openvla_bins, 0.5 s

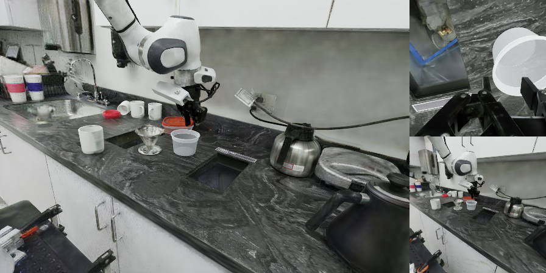R -47 -41 745, 3 80 60, -73 -40 56, 42. Camera 369, 8 -93 -36

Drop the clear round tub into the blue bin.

129 137 134 128 128 128 120
